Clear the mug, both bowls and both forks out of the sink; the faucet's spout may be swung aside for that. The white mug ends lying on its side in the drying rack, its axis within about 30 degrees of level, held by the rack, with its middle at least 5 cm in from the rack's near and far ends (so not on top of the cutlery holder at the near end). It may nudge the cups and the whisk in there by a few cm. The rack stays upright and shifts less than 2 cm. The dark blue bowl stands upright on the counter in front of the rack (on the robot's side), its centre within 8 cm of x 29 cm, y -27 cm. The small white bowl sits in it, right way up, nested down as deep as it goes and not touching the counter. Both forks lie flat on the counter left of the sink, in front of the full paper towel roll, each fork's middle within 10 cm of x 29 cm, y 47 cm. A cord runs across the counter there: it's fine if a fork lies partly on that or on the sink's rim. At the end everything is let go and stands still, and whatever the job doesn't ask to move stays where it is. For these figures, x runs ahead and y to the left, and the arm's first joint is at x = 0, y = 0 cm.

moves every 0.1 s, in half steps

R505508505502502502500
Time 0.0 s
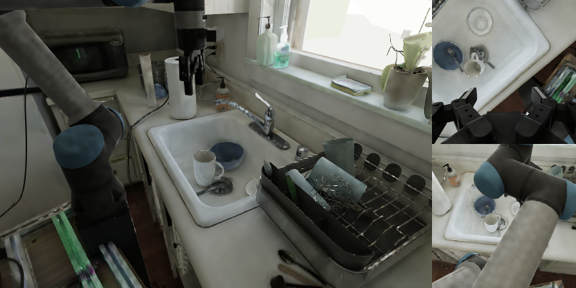C533 R486563413500600499475499403085

R521530519507506505500
R542566542516514512500
R563610568527524522500
R580656592536534531500
R584698615543544540500
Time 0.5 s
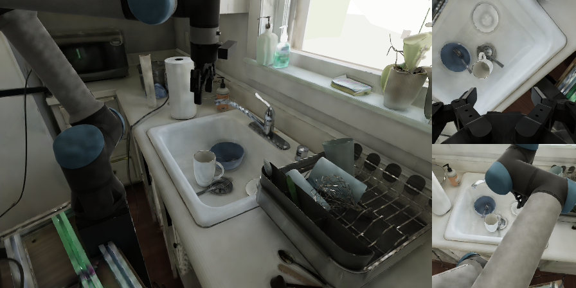C533 R493574420493599509467506406085

R580730631547552549500
R558686603536544542500
R543700609538548548500
R526708613539552552500
R511724619540556558500
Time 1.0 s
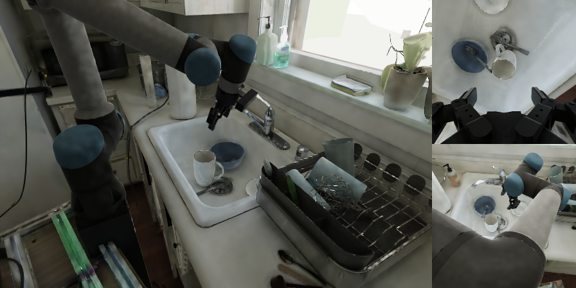C533 R503605438476591534442514420085

R502678595531544549500
R487676591531546551500
R476664585527544550500
R468656582527544552500
R463636572523540548500
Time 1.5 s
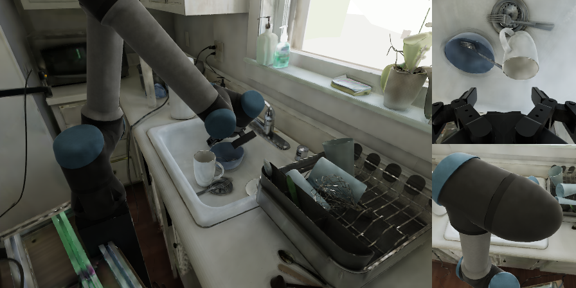C533 R502632452465576555421508439085

R466604554517530539500
R473570534510520526500
R481542520506512515500
R486522510503506508500
R491512507501504504500
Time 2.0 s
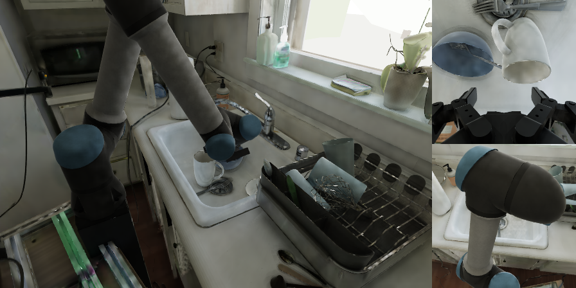C533 R499642457462568563415501448085

R492506503
R493504503
R494504501
R496502501
hold
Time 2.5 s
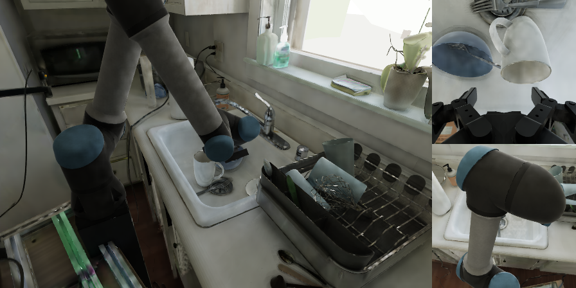C533 R499642457462567564414500449085

hold
hold
hold
R500510502500500500460
R499522506500500500460
R499532508500500500460
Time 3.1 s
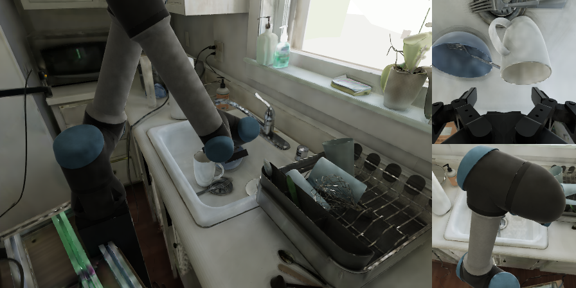C533 R498643458462567564414500449081

R499538510
R498538512500500500460
R498536512500500500474
R499534510500500500489
R499526508500500500491
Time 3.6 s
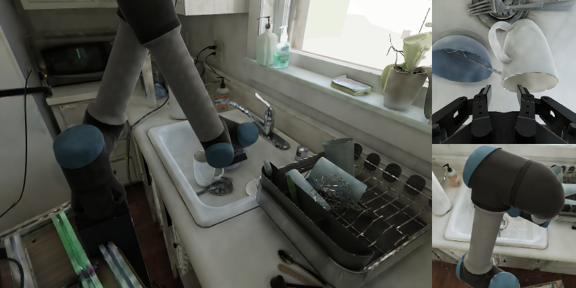C533 R498649459462567564414500449039

R499524506500500500495
R499522506
R499516504
R499512504500500500464
R502506502500500500464
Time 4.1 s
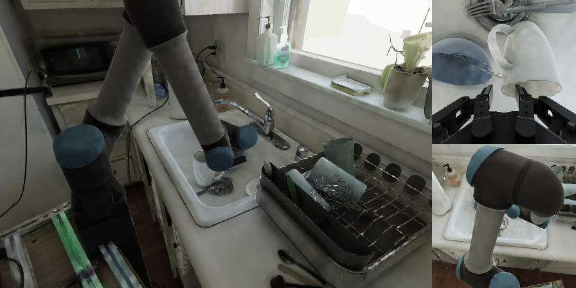C533 R498652460462567564414500449036

R502504502500500500464
hold
R502500500500500500472
R502500500500500500487
R502500500500500500493
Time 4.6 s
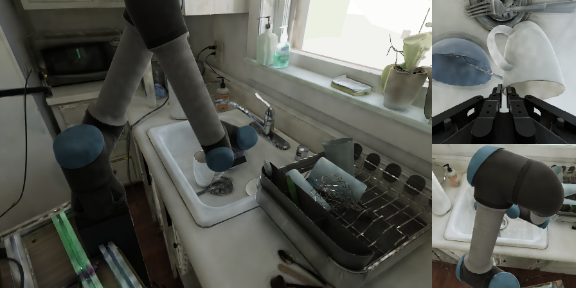C533 R498652460462567564414499449007

R502498500500500500493
R502498500500500500493
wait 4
R500488500
R500476500
R500464500
R500456500
R500462500
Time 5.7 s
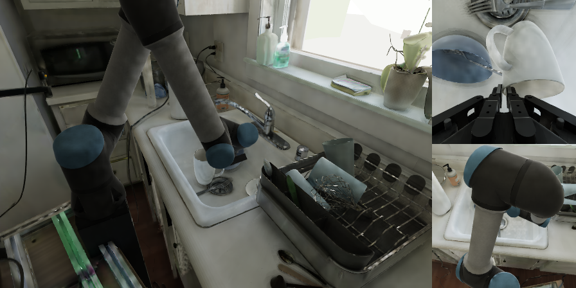C533 R498649460461567564414499449007

R500472500
R500482500
R500490500
R500494500
R500496500
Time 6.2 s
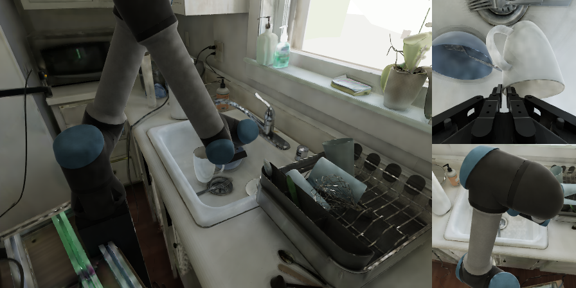C533 R498646460461567564414499449007

hold
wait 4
R511492494499500496493
R542466478492502487493
R586424452482508473493
R633368420470514457493
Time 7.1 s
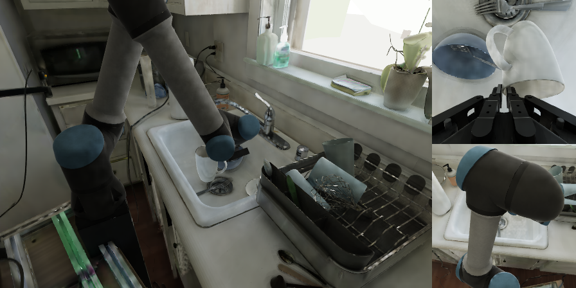C533 R502642458465571562414502449007

R670308387460522442493
R641332401467520451493
R649288378460528442493
R606336406470522457493
R612286381465530447493
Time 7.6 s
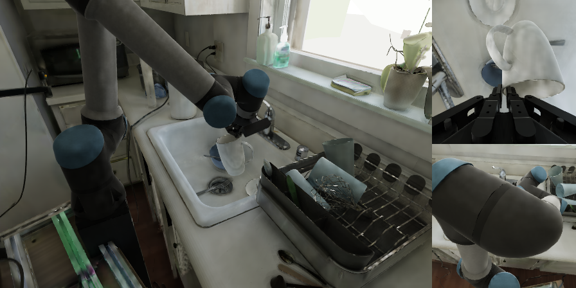C533 R523616443493587549411517457007

R580332406473524460493
R582280380467534449493
R558328407475526460493
R552286388470534453493
R538264378471538449493
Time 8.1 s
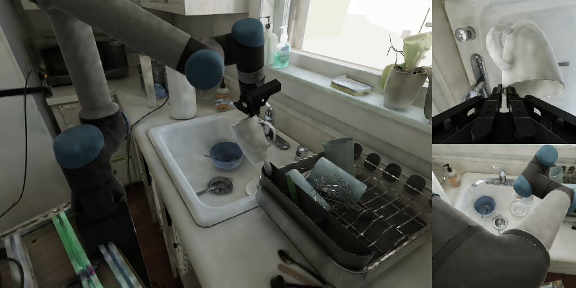C533 R534587427520592534411532467007

R526306401476532458493
R514310405477532460493
R505350426482526467493
R501394448489518478493
R501430466494512485493
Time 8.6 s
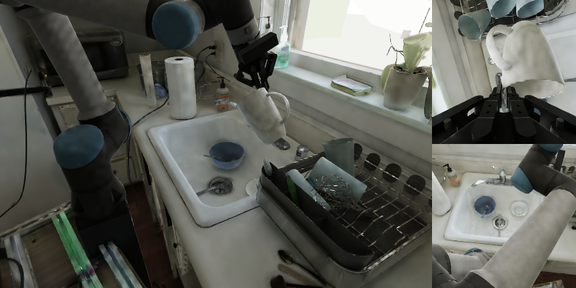C533 R536562415541589520414545476007

R501460480497506492493
R502478488499504496493
R503486492
R503492494
R503494496
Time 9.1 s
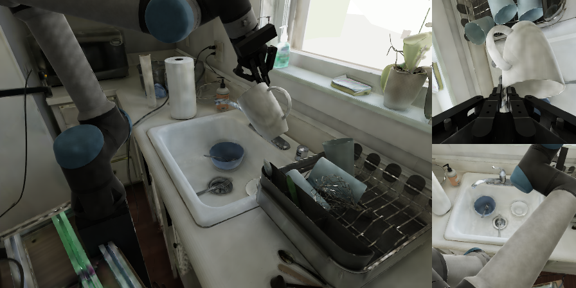C533 R536559413544588519415547477007

R502496498
hold
hold
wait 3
R513502496498500500493
R547504483495502495493
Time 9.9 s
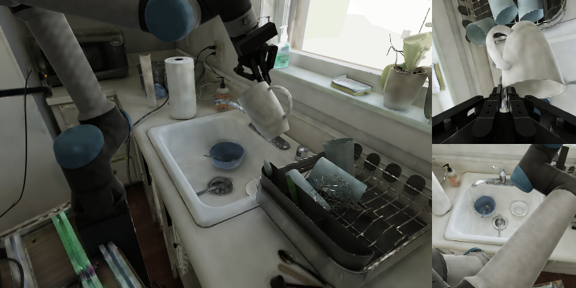C533 R537558412544588518415548477007

R599506460487506490493
R661514434480510485493
R717526408473514478493
R761542386467518475493
R714540405473516478493
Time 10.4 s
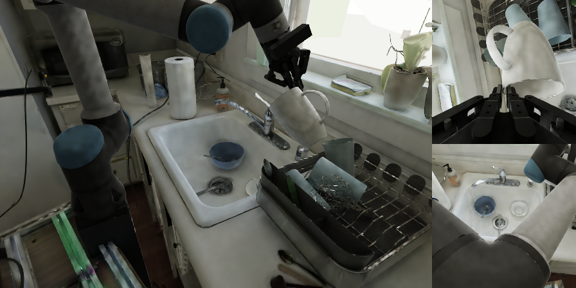C533 R561560402552585506418552477007

R727556395471518478493
R735576386469520475493
R685566409475516480493
R694582401473518478493
R686596399473520478493
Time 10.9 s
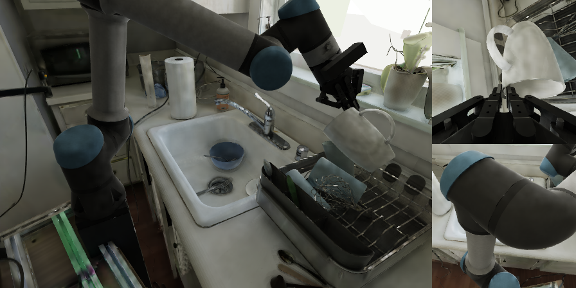C533 R593569387562578489422558476007

R680606399473522478493
R659604406477520478493
R620588426482516483493
R578562451488510488493
R545538470493506493493
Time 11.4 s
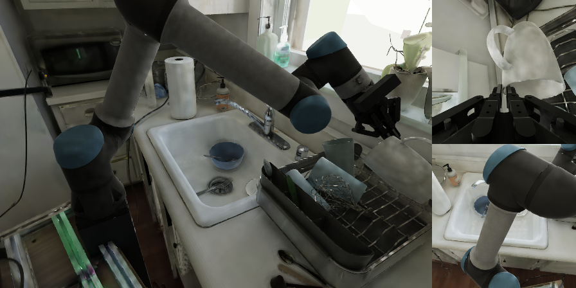C533 R614582375567570475426563476007

R523522483496504497493
R511512492
R505508495
R503506496
R500506498
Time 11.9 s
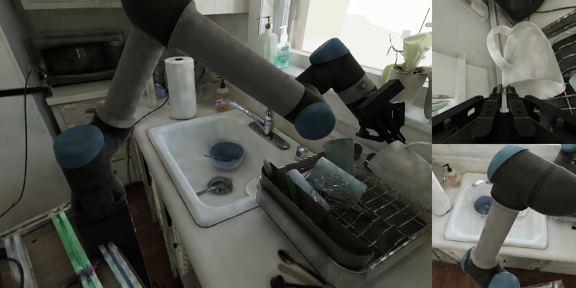C533 R616584374567569473426563476007

hold
hold
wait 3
R500512500
R500524500
R500536500
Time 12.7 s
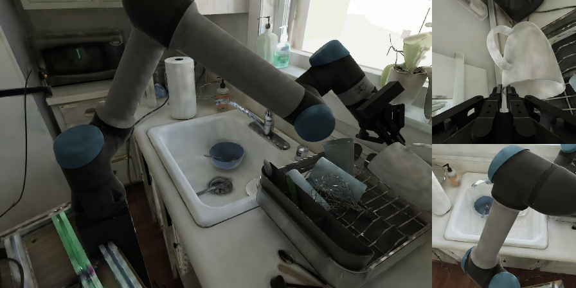C533 R616586374567569473426563477007

R500544500
R498548502
R498550502
R498552502
R498552502
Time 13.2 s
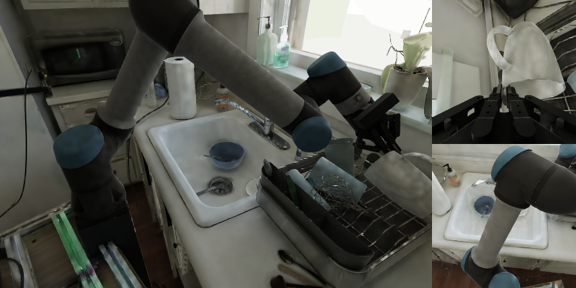C533 R616592374567569473426563477007

R500542502
R500542502
R500542502
R500546502
R500544502
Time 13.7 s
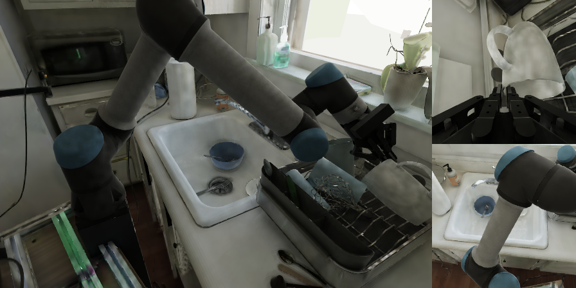C533 R616598374567569473426563477007

R498538502
R498532502
R498524502500500500514
R498516502500500500506
R500510502500500500506
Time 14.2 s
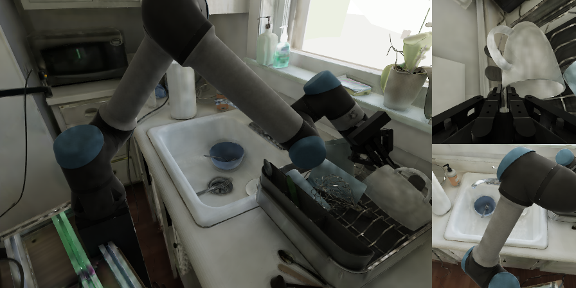C533 R616603374568569473426563477008

R500506502500500500506
R500504502
R500504502
R500504502
hold
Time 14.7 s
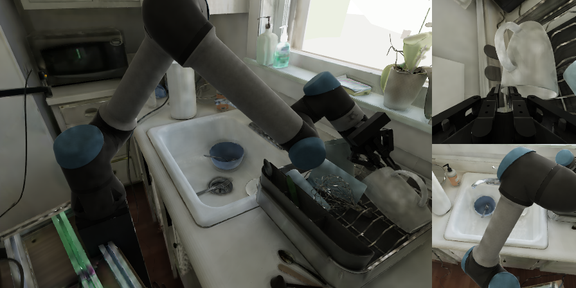C533 R616603374568568473426564477013

hold
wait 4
R498500500500500500506
R498500500500500500506
R498500500500500500506
R500498500500500500506
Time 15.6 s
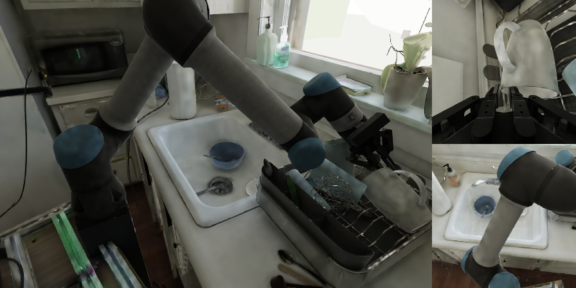C533 R616604374567569473426563477017

hold
hold
hold
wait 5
R494498499500500500514
R488500498500500500514
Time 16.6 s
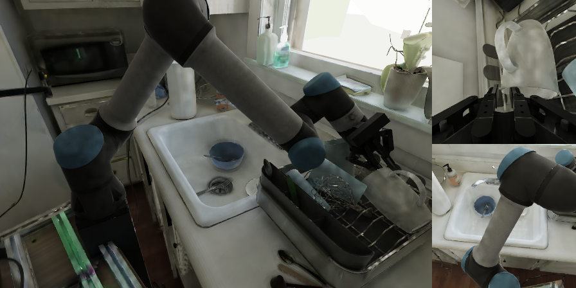C533 R616604374567569473426563477019

R484490502500500500514
R479482505500500500514
R475472508500500500507
R474466510
R472464512
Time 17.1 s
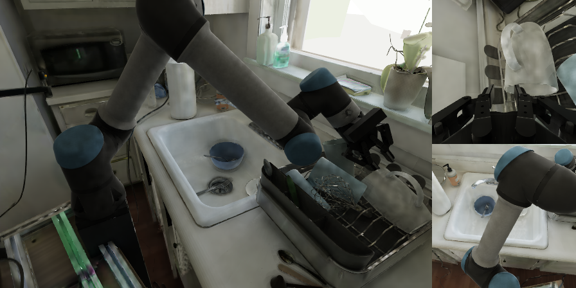C533 R613600375567569473426563477033

R472462514
R472462514
R474468512
R480478509
R487486506
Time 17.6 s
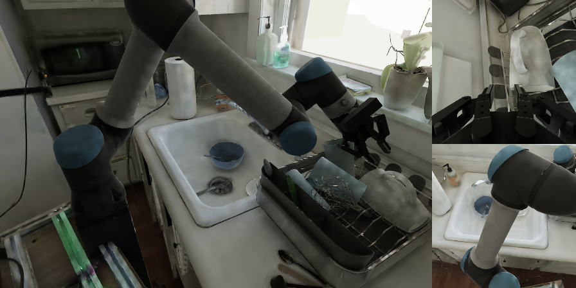C533 R610595376568569473426563477033

R491494505
R493498503
R495502503
R496504501
R496504501
hold
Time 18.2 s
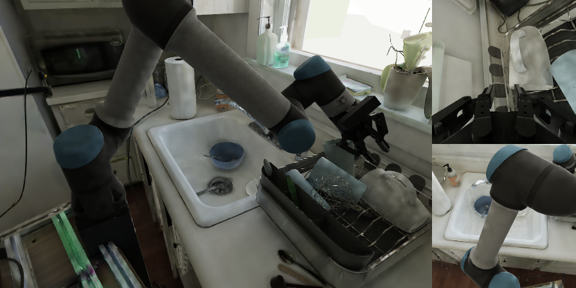C533 R609594377567569473426563477033

hold
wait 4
R495496503498496502500
R480488511493488507500
R454478526488476514500
R423468543482462526500
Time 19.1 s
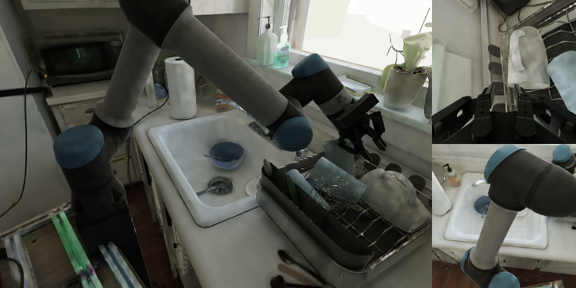C533 R606593378567570474426561472033

R390460559477448533500
R358456573472436540500
R333456581469426544500
R314462584469420544500
R304468585471416544500
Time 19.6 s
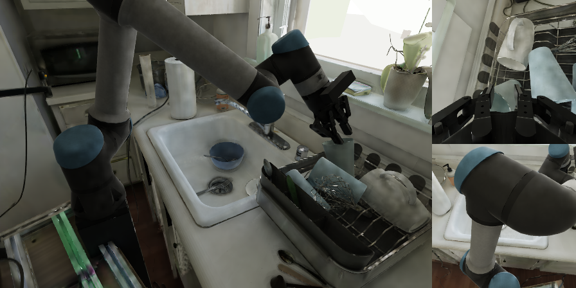C533 R586586388558580484430539440033

R303478581474418541500
R316486575479424535500
R340492562482436530500
R378498547487452520500
R419500531492468513500
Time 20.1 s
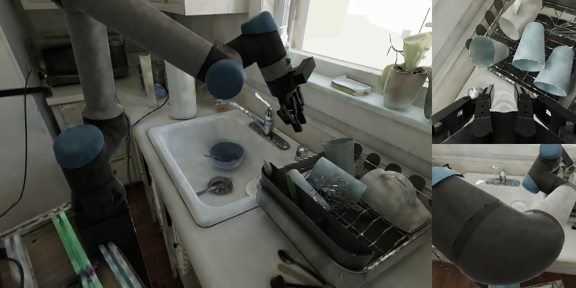C533 R560584399548588494452521415033

R453502517497482508500
R475502508499490506500
R487502504
R493502503
R498502502
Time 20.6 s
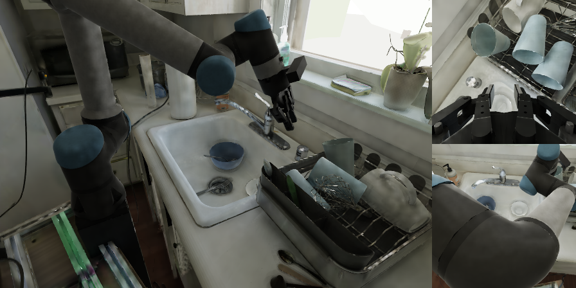C533 R556584400546589496456519412033

hold
hold
hold
hold
hold
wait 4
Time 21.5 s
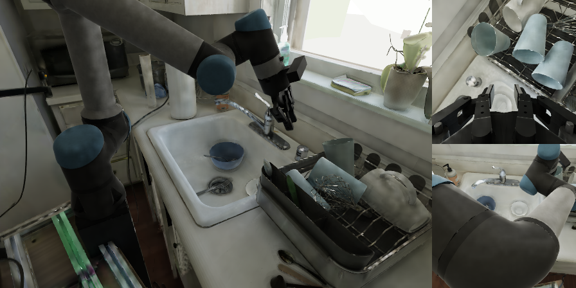C533 R556584400545589496456518412033

R497520520500494502500
R483570578499478508500
R452640663498454516500
R452632653498458514500
R406692721497436522500
R418652674497450518500
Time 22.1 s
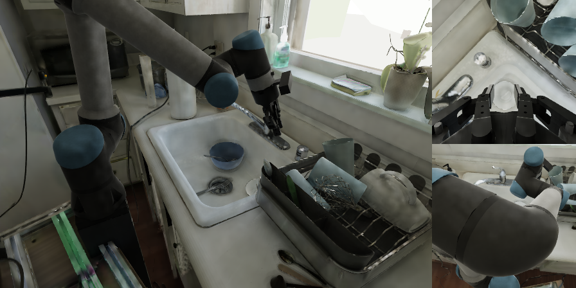C533 R551600420540592504473515405033

R360704728494430525500
R382660675495444520500
R405620630496458516500
R347660662495442520500
R373624623496456516500
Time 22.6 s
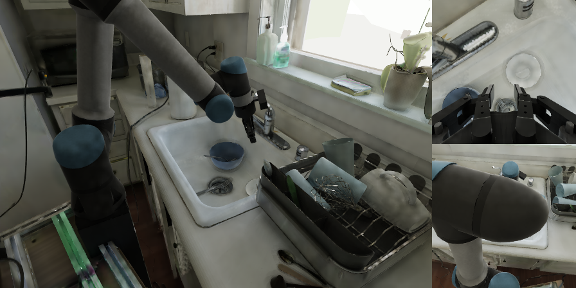C533 R534624446528595511499512401033

R301674661495434521500
R337636624495448518500
R289660633493436521500
R335620593496452516500
R316624587493450517500
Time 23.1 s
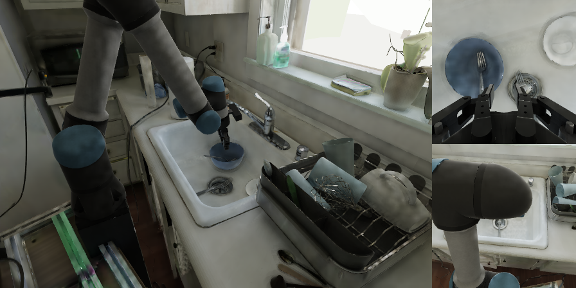C533 R509645466515598515527510404033

R339602566494458515500
R378574545496468512500
R417548527497478508500
R452526513499488504500
R473514506500494502500
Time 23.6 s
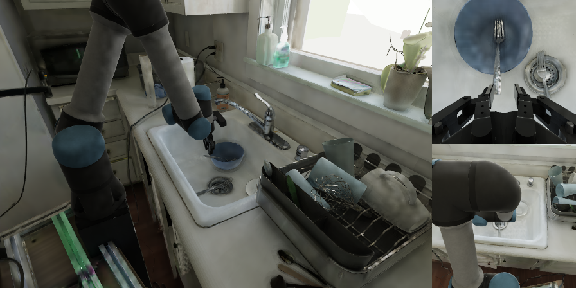C533 R493656473508599515540510409033

R484508502
R490506501
R494504499
R496502499
hold
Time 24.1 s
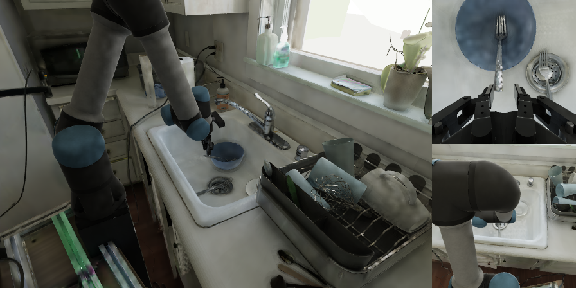C533 R491657473507599515541511410033

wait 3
R503508507
R504520513500504500500
R506530517
R507536521500506498500
R507538523500508498500
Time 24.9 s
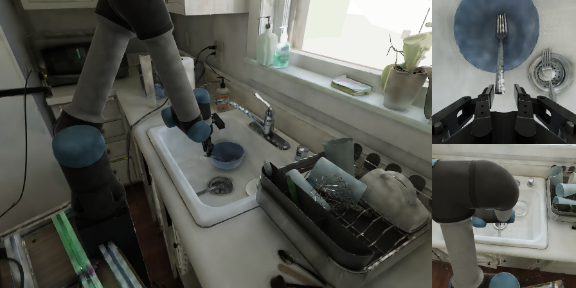C533 R491660475507599515540511409033

R507538523500508498500
R505530519500506498500
R506526515
R505522511
R505516509500500498467
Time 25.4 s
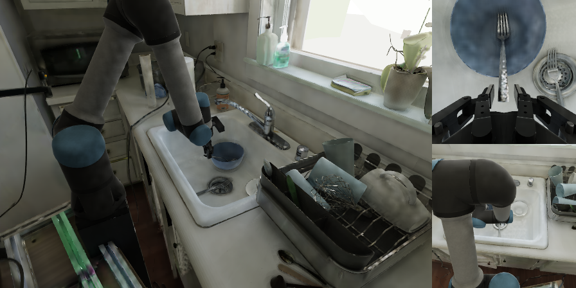C533 R491664477508599515538510408033

R503510507500500498467
R503506505500500498467
R504502503
R504500503500500500476
R504500501500500500483
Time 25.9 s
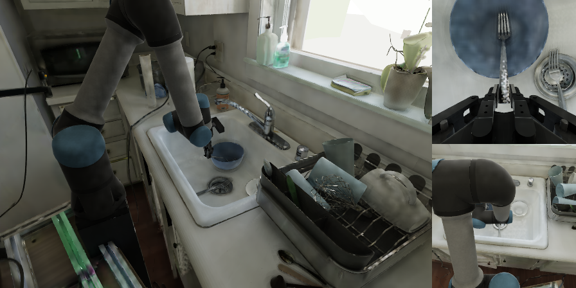C533 R491665478509598515538510408017

R504500501500500500483
R502500500500500500483
hold
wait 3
R501488496
R501476492
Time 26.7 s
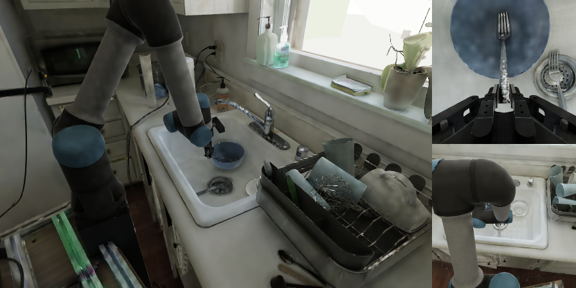C533 R492665478509599515538510408017

R499466490
R500456488
R500452486
R500450486
R500452488
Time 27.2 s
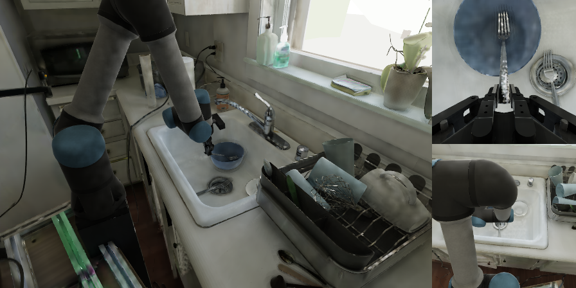C533 R492660476509599514538510408017

R499464490
R499474494
R499484496
R498490498
R498492500
